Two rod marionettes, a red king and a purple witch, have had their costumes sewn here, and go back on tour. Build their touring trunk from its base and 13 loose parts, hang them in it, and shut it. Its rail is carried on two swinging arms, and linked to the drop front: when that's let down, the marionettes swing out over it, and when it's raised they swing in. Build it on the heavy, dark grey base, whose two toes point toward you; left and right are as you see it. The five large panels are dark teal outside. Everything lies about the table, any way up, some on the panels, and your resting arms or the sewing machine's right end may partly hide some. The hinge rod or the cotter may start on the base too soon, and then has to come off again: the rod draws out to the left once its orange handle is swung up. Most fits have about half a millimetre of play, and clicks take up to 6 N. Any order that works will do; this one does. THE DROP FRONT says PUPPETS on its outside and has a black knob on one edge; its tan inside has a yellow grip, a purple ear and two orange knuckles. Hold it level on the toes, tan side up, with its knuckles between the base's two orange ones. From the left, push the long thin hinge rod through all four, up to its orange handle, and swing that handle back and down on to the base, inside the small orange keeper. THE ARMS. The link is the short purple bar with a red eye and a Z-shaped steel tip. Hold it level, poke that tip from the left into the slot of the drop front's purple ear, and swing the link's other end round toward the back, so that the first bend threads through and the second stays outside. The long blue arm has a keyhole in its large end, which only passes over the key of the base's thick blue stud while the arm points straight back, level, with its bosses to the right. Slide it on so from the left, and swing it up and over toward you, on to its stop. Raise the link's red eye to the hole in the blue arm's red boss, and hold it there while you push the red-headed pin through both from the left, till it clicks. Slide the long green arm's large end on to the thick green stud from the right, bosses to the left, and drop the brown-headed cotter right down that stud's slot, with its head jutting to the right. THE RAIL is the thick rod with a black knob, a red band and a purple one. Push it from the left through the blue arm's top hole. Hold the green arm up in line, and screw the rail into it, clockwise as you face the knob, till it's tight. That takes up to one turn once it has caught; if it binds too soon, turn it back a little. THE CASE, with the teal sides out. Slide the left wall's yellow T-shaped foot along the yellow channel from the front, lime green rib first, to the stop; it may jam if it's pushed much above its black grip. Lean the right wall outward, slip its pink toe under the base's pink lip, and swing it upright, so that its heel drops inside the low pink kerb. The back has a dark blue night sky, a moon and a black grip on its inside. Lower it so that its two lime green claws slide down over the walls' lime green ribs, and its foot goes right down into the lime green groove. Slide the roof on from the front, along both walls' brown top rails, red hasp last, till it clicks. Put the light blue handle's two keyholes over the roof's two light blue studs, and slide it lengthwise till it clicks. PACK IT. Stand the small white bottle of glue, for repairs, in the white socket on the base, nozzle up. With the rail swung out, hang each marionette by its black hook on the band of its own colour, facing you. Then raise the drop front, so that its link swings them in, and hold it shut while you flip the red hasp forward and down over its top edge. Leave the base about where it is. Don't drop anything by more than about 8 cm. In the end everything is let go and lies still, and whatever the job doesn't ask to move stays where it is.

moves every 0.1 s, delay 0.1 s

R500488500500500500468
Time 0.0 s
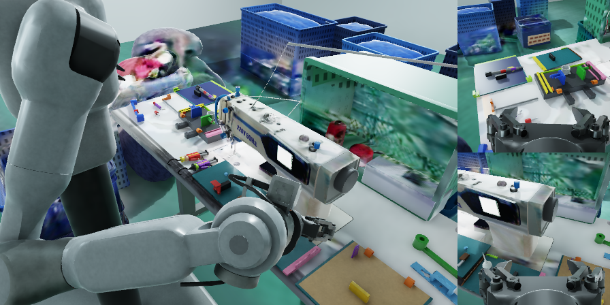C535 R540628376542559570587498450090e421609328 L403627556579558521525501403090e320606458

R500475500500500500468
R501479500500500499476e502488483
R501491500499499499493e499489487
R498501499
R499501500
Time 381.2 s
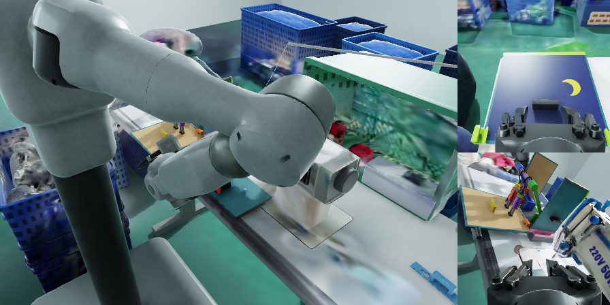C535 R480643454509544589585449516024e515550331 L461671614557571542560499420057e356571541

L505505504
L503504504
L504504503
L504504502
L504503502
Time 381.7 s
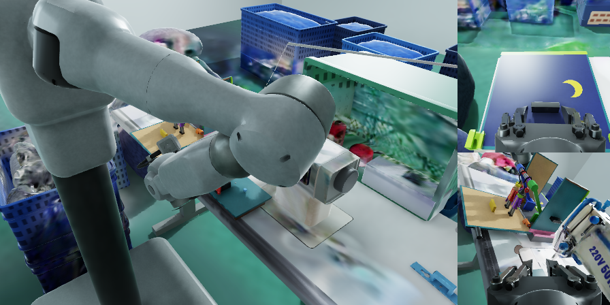C535 R480643454509544589585449516024e515550331 L463673615557571542560499420057e360573541

L503503502
L502502502
L502501501
hold
L502499499
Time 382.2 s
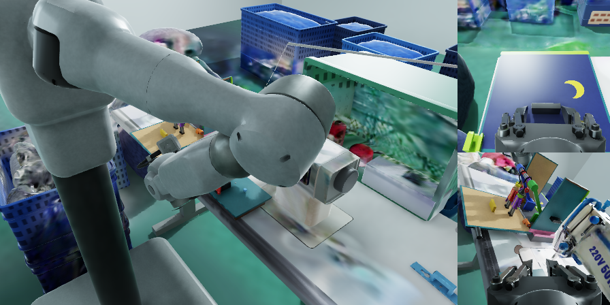C535 R480643454509544589585449516024e515550331 L463674616557571542560499420057e362574541

hold
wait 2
L500500500500501500460
L500500500500500500460
L500500501500500500460
L500500500500500500460
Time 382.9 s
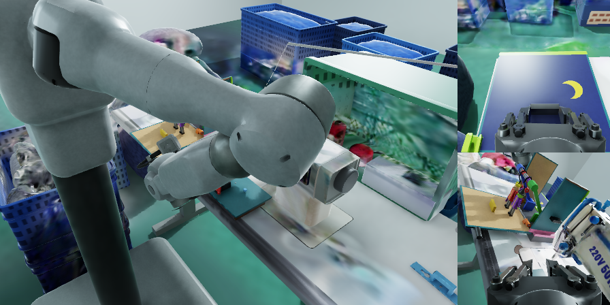C535 R480643454509544589585449516024e515550331 L464674616557571542560499420046e362574541

L500500500500500500460
L500500500500500500460
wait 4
L500493500
L500485500
L500479501
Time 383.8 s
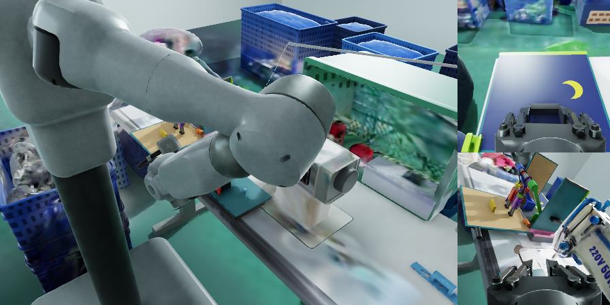C535 R480643454509544589585449516024e515550331 L464673616557571541559499419046e361573541

L500478502
L503474500503507501490
L505470499505515504490
L506467498507517505490
L506467497508516505490
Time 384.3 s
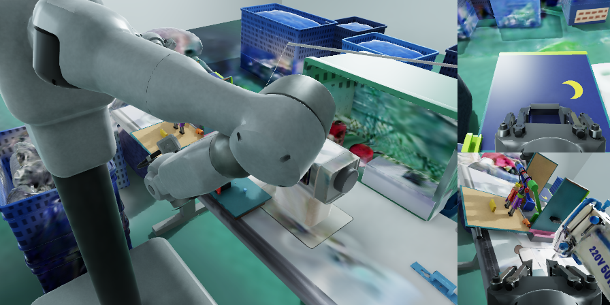C535 R480643454509544589585449516024e515550331 L465661615559571537548506412046e357567542

L508468492508516506490
L509466491509516506490
L512466488510516505490
L513468486511515505490
L515471483511514506490
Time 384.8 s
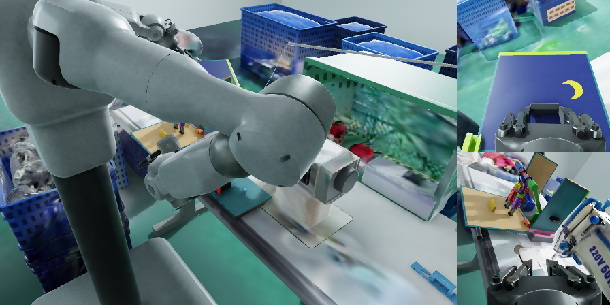C535 R480643454509544589585449516024e515550331 L470645612562572532520525405046e355559544

L516471482511514506490e501482504
L517473482512513506490e502483504
L515475483513513507490
L516479480513513507490
L517480480513513507490
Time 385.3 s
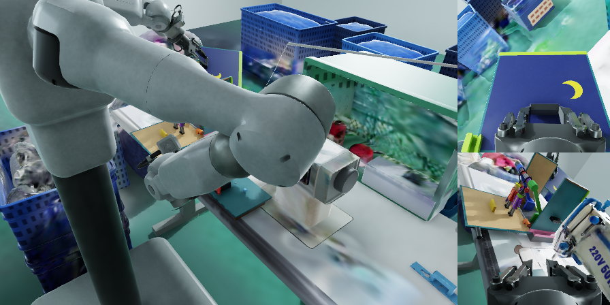C535 R480643454509544589585449516024e515550331 L478632604560573533493546412046e356552546

L518483478512513508490
L518484479512513508490
L517485481512513507490
L515488481512513507490
L513490482512513508490e512484503
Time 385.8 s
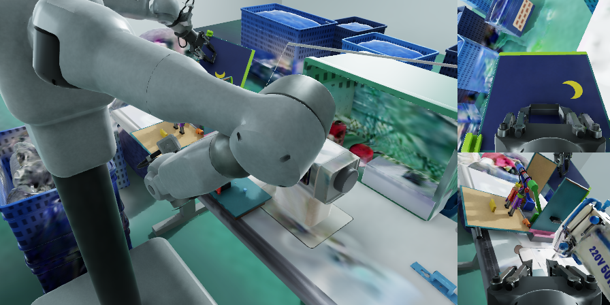C535 R480643454509544589585449516024e515550331 L486623595558573536467562428046e360548547

L513491482512513508490e513483503
L511491483513513508490
L510493483512513508490
L509495482511513508490
L509495483511513508490
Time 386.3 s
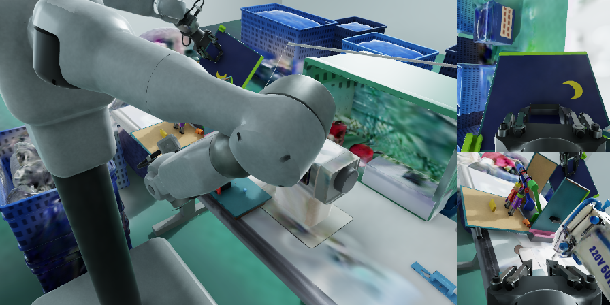C535 R480643454509544589585449516024e515550331 L492619587556573539444568453046e366542548

L508496483511514508490
L507497484511514508490
L505498485511514508490
L504499484511514508490
L503499484511514508490
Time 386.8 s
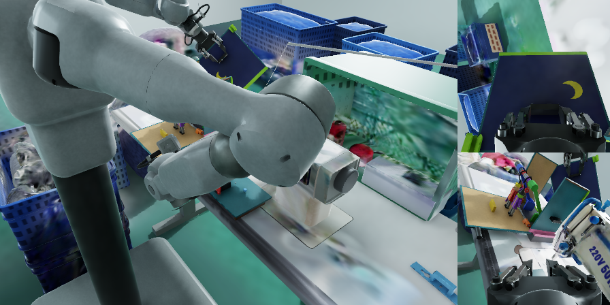C535 R480643454509544589585449516024e515550331 L495618579555573541426565483046e370537549

L503500485511514508490
L502500485511515508490
L500501485510515508490
L499502485510514508490
L499502486511514508490
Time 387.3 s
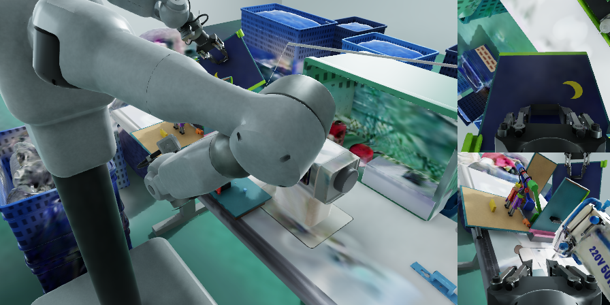C535 R480643454509544589585449516024e515550331 L496618573555573540418556512046e373532549

L498503485511515508490
L497503485510515507490
L496503485510514507490
L495503485510514508490
L495504485510515508490
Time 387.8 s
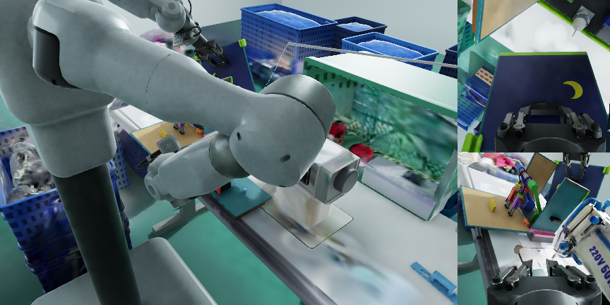C535 R480643454509544589585449516024e515550331 L495619565556573540419537545046e374528548

L494505486511515507490
L492506486511514507490
L492506484510514507490
L492505486509512506490
L493505488508510505490
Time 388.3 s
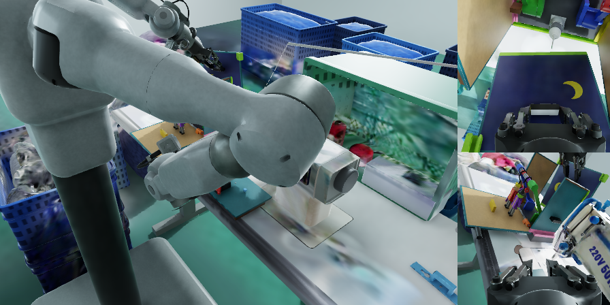C535 R480643454509544589585449516024e515550331 L492622558557572539430516570046e375525548

L495503492505506503490
L496502494504504502490
L496502495504504502490
L496503494504504502490e504493499
L496502495504503502490e505494499
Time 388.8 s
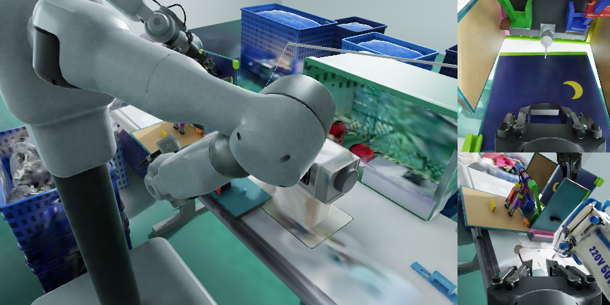C535 R480643454509544589585449516024e515550331 L490624554557572540437507577046e375523548

L497501496503503502490
L497501497503502501490
L498500497503501501490
L498501496503500501490
L499501497
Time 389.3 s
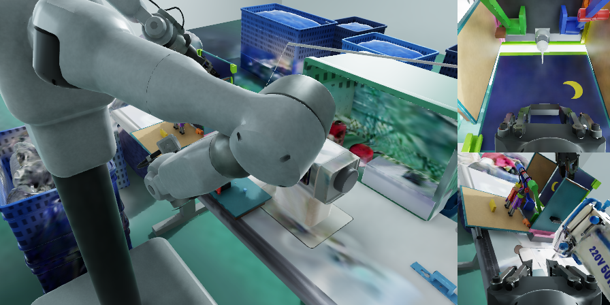C535 R480643454509544589585449516024e515550331 L488624552556571542440500580046e377522547

L499501498
hold
hold
hold
L498503499501500499504
L497504497
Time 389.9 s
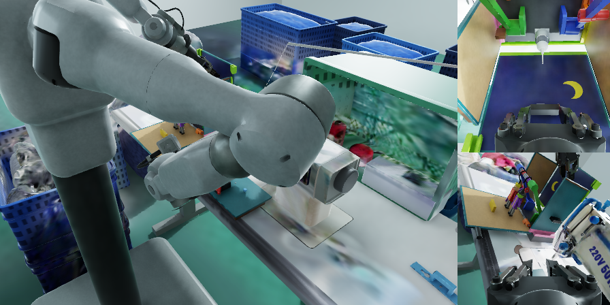C535 R480643454509544589585449516024e515550331 L488624552557570543440499580046e378521547

L495507495
L496505496
L497505498
L498504499
L499504500
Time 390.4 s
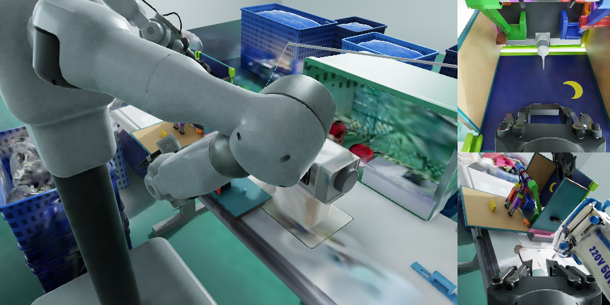C535 R480643454509544589585449516024e515550331 L487626550557570543440499580046e378523548

L499505500
L500505500
L500505501
L500505501
L500506500
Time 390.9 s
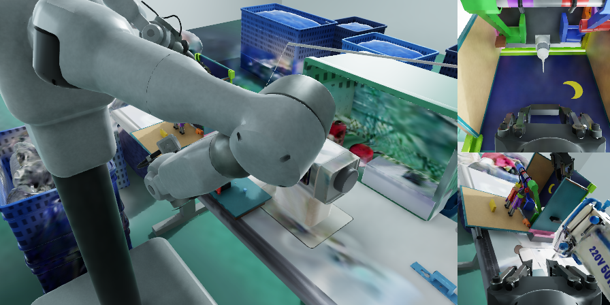C535 R480643454509544589585449516024e515550331 L487628550557570544440499580046e379523548

L500504500
L500502500
hold
hold
L501503500
L501506500499500501500
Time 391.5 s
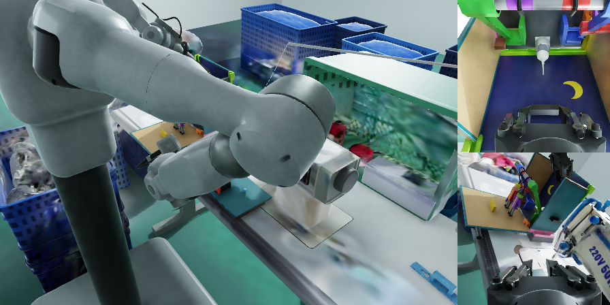C535 R480643454509544589585449516024e515550331 L486630550557570544440499580046e380524548

L500505500
L500504501
L500505500
L500505500
L500505500
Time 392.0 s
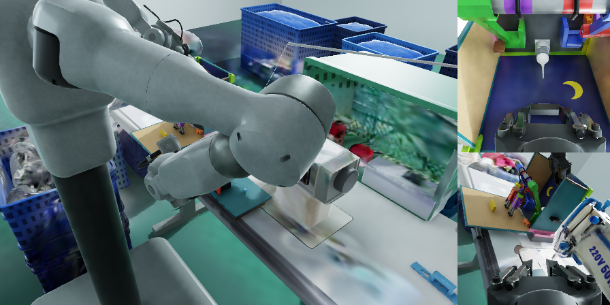C535 R480643454509544589585449516024e515550331 L486632550556571543440499580046e381525548

L500505500
L500505500
L500503500
hold
hold
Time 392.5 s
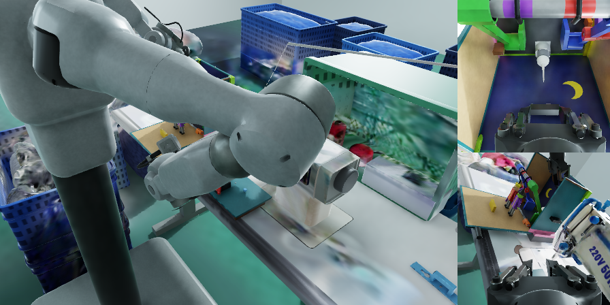C535 R480643454509544589585449516024e515550331 L487634550556571543440499580046e382526548

hold
L500501500500500500514
L500501500500500500511
L500500500500500500509
hold
hold
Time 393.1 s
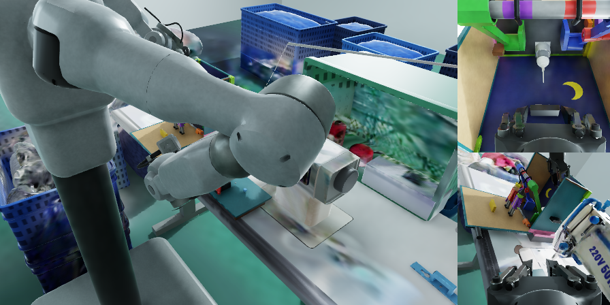C535 R480643454509544589585449516024e515550331 L487634550556571543440499580056e382526548

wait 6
R504501496495496496500 L499499499
R508501492489493492500 L498498499
R515498492487492489500 L498497499
R515497495488492489500 L497497500
R515499498489491490500 L497497499
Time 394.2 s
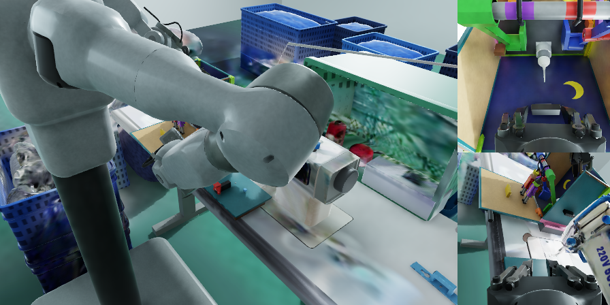C535 R482645451505557582576445534024e511545325 L486633549556571543440499580056e381525548

R512500500490490490500 L497498499
R513500502490489489500 L497498499
R511501503490488490500 L496498500
R510501504491488490500 L497497500
R510502504491488489500 L497497500
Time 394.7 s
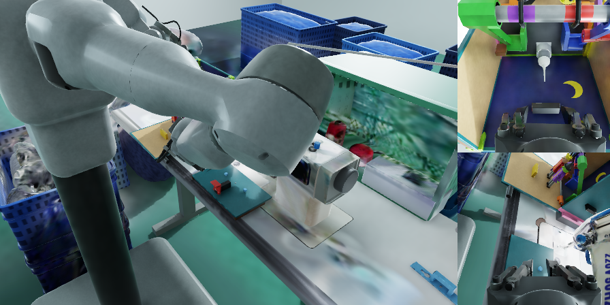C535 R486648449501572569557443559024e511541324 L486632549557571543440500580056e380525548

R509503504490487490500 L497497499
R508502505490486490500 L496498499
R509502505490486490500 L496498499
R508503504490486490500 L496498499
R509503505491486490500 L497498499
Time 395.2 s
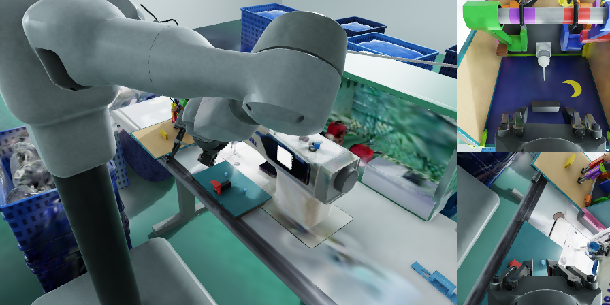C535 R489650449499584555532449580024e518535335 L485631548557571543440500580056e379524548

R508503505491485491500 L497498499
R507503504490485491500 L496498500
R508503504490485491500 L496497500
R507504504490485492500 L496498499
R508505503490485492500 L497498499
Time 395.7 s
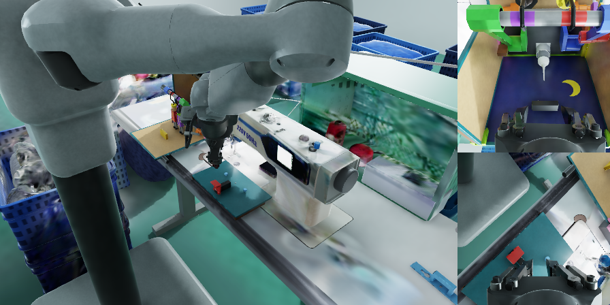C535 R492653449500592538504462592024e524528352 L484630547557571543440500580056e378524548

R508505503490485493500 L497498499
R508506503489484493500 L497497500
R509506503489484494500 L497497499
R508507504490484495500e501491537 L496498499
R509506503491485496500 L496498499
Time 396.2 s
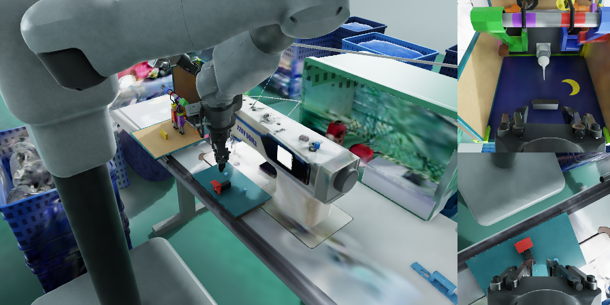C535 R495656448502598520475481595024e526520371 L483628547557571543440500580056e377523548

R507506503492487497500 L497498500
R506505502493490498500 L498498500
R506504502494490498500 L497499500
R505504501494490499500 L497499500
R504504501495491499500 L497499500
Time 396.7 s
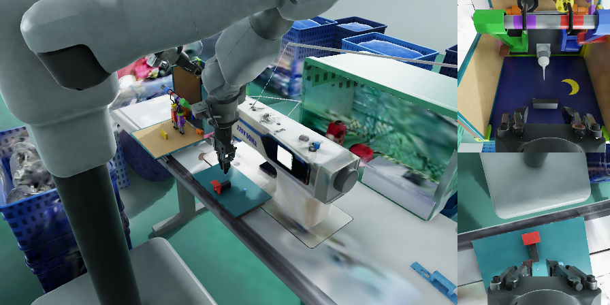C535 R498659448502600508455494589024e526518383 L482628546557571543440500580056e376523548

R505504501494489500500 L497498500
R503504500493486501500 L497498499
R505502502496491499500 L498498500
R503501501499497499500
hold
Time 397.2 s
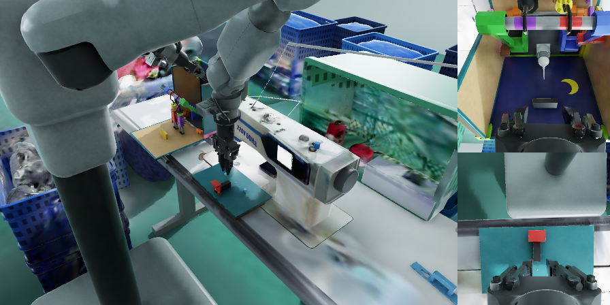C535 R499660449501600499440501580024e525517391 L481627546557571543440499580056e375523548

hold
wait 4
R501510499
R501518499
R500520498
R499512499
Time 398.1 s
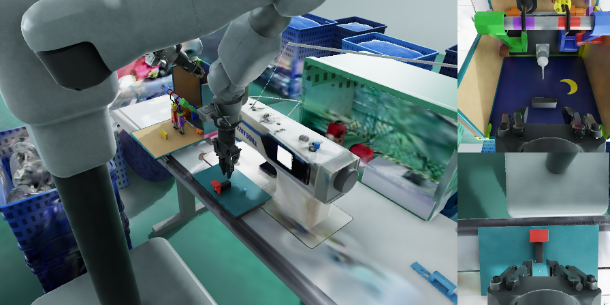C535 R499664448501600499440501580024e525519392 L481627546556571543440499580056e375523548

R500509500
R500510501
R500510500
R499509500
R500507501
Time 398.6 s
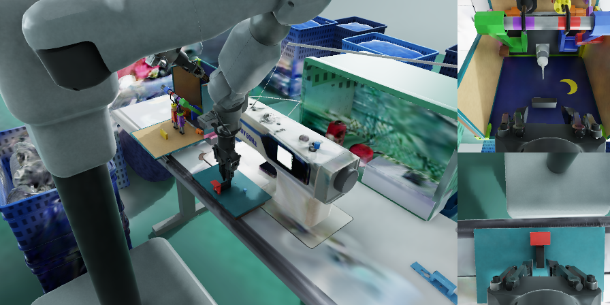C535 R499668448501600499440501580024e526522393 L481627546556571543440499580056e375523548

R500506501
R500506501
R500506500
R500506500
R500503501
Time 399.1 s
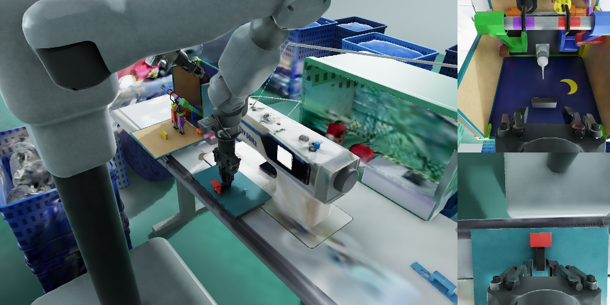C535 R500672448501600499440501580024e526524395 L481627546556571543440499580056e375523548

hold
hold
hold
R500500501500500500477
R499500501500501500477
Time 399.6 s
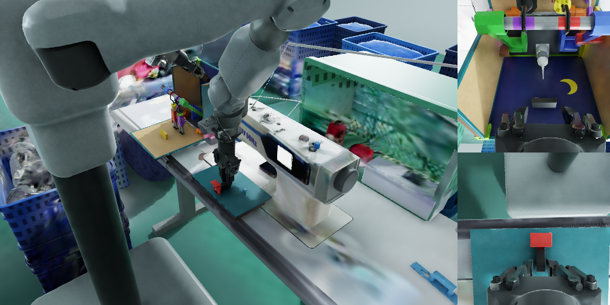C535 R500672448501600499440501580020e526525395 L481627546556571543440499580056e375523548

R499500501500500501485
R499500500500500501487
R500500500500500500487
R499500500500500500487
hold
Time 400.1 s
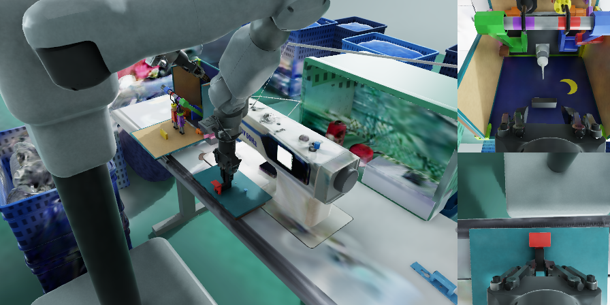C535 R500672448501600499440501580014e526525395 L481627546556571543440499580056e373523547

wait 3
R500497500 L489495493497504499461
R500493500 L479490487493508499461
R500490500 L473488485491508499471
R501489500 L475486485492508498489
R491493493 L476486484492508497500
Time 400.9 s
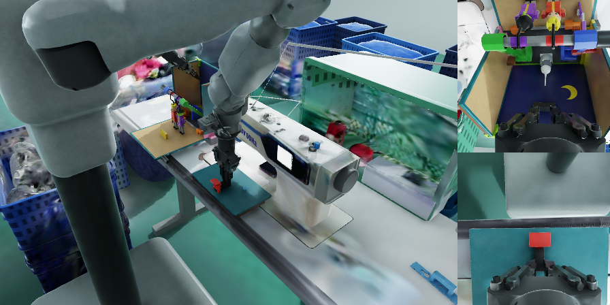C535 R499670448501600499440501580014e526524394 L473623541561573530448507585019e355524544

R481497485 L477487484492508497500
R474499479 L478488485492507497500
R475500478 L479488485492507497500
R485491486 L481488485493506496500
R495484493 L483487486494506495500
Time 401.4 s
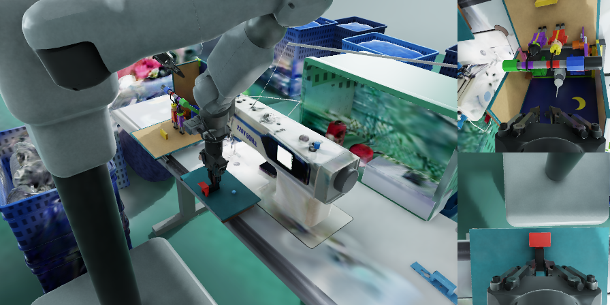C535 R490669441501600499440501580014e526522392 L460618533566574511462521590018e324542531

R499473503500501501490 L486487487495505495500
R495466509501501502490 L488489491495503495500
R494464512502500502490 L489492490496503496500e484502481
R493464511502500502490e497485482 L489493491496504497500e486492485
R492463510502501502490e497486482 L488493489496504498500
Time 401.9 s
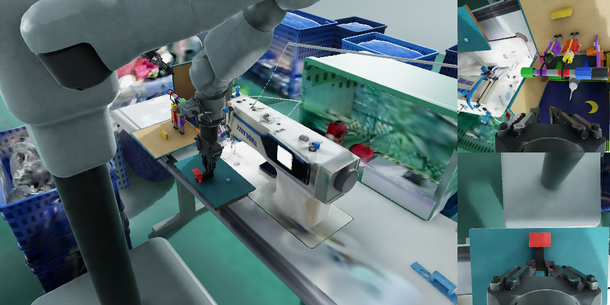C535 R487657442498600499441499581014e525515388 L454613527572570500470531590018e310560514

R492467510 L489494492497503498500
R492467510502500501490 L491493490497503497500e489492487
R490466509502501502490 L492492488496503497500e490486490
R491470509 L492494490496502498500
R491470509502501501490 L493492490496502497500
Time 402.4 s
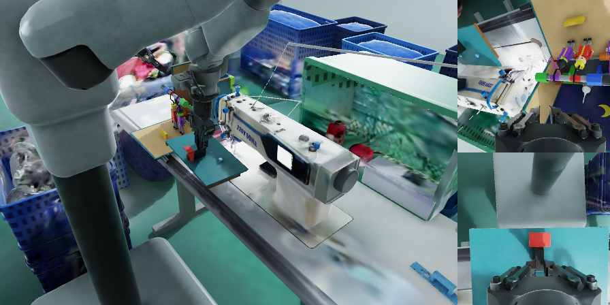C535 R481640447493600502443495582014e523508381 L449609521575565489478539590018e304557507

R488467509503501501490 L493491488495503497500e493488493
R491473508503501501490 L495493491496502498500e495481499
R491474509503503500490 L496494490496502499500
R488470510503505500490 L496491487495503499500
R490476508503502499490 L497493490496502499500
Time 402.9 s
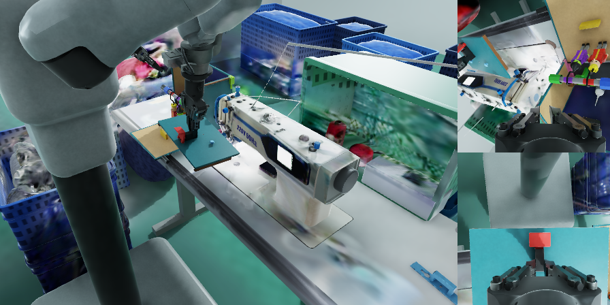C535 R475626450491599505447491584014e520502378 L446605515577561481484547587018e301553504

R494479514503505498490 L497492491496501499500e498484501
R493477520504509497490 L497491487493502499500e498479502
R496476528504510497490 L498491485492502500500
R499480530503509498490e497495516 L498491487492501500500
R503483531502508500490e499499516 L498491488492501501500
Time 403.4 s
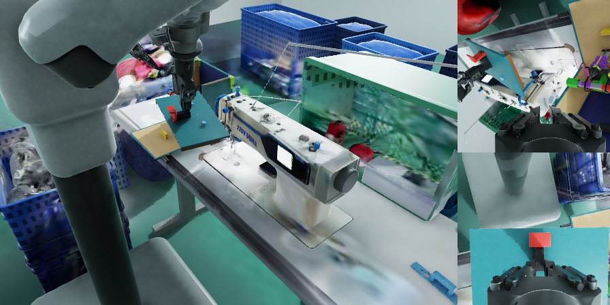C535 R471615459495599512459487590014e517497380 L445601509577558473487557581018e300548503

R501485530501508502490 L499490488491501501500e502484506
R501485528501507502490 L500491489491501501500e503480509
R499485527501506502490 L500493489491501502500
R498486525500505503490 L500494490491501502500
R497486523500505504490 L500494491490500502500
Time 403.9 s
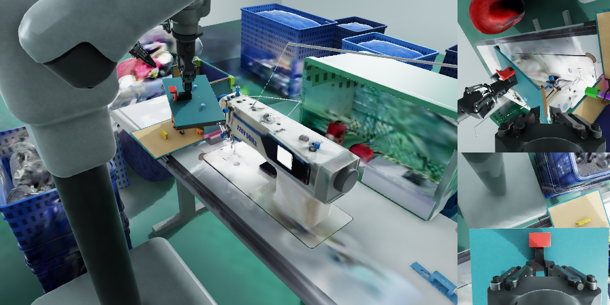C535 R471609471494599514471484594014e517496386 L444596504576554463486568572018e301544505

R496487521500505504490 L500495492489500502500e505485509
R496487519500504504490 L501495493490500502500e506483510
R496488518500504504490 L501496493489499503500
R495489517501503504490 L500496493489499503500
R495490514500503504490 L500497494489499503500
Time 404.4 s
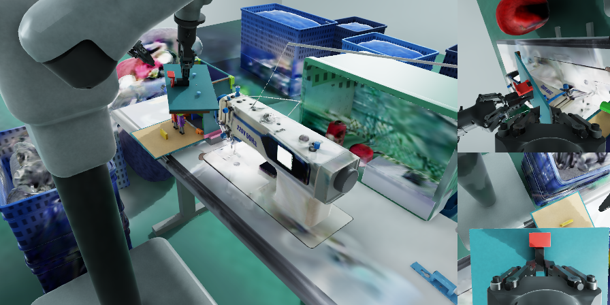C535 R468603481487598515480483596014e516496392 L444593499574548454484580557018e303540508

R496491512500503504490 L501497495489499502500e506489509
R498494509500502503490 L501499498493499501500e505487507
R498495507500501502490 L501499499493499502500
R497495506500501503490 L501498498492499502500
R497495506 L501499498493499501500
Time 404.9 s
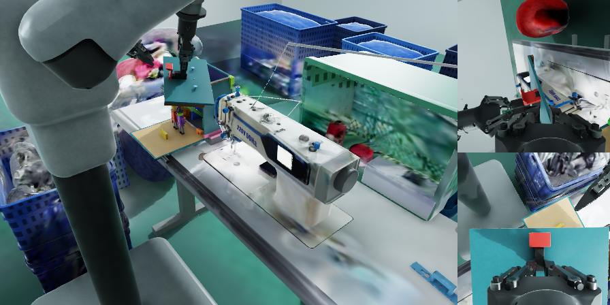C535 R466599486482597515485482597014e516497394 L445591497574542447480588543018e305536511

R498496505501502502490 L500500498493499501500
R498496505501502503490 L500500497492499502500e505491506
R498496505500501503490 L501500497491499502500e506490507
R500497504 L501500499495499501500
R500497503501501502490 L501500500493498501500
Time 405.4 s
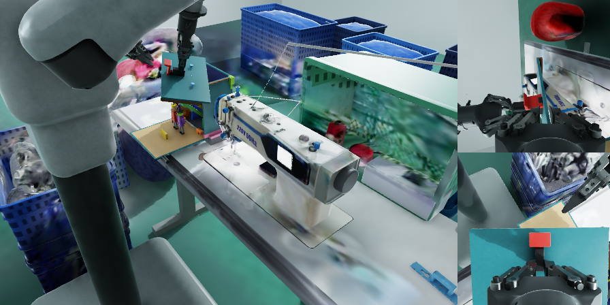C535 R465598488478596516488481597014e517498394 L445591495573537443477593529018e306534513

R498496503501502504490 L501498499489497502500
R499497503501502503490 L500500500492498502500
R501498502
R501498501
R501498501
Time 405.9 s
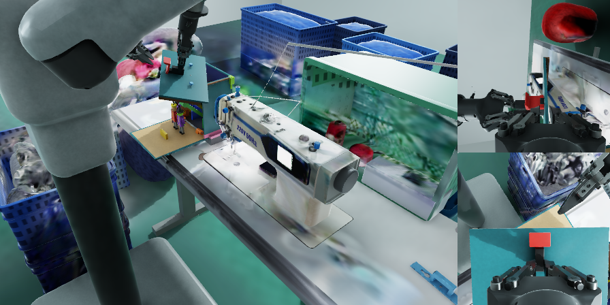C535 R464597489475595517491480598014e517499394 L445590495575532442474595519018e307534515

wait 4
L508504494500501500500
L514507489
L513507488
L510505490
L509503491
L508502492
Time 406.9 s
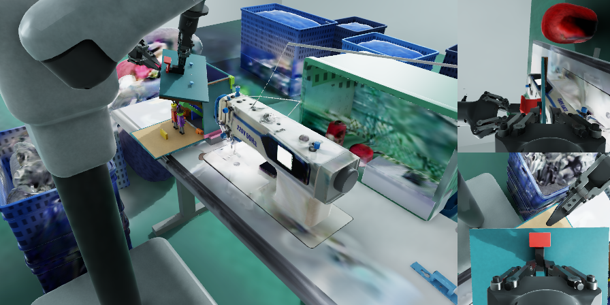C535 R464597489475595518491480597014e517499393 L450593491574532441474595519018e311535520

L506502493
L505502495
L504502496
L503501497
L503501496
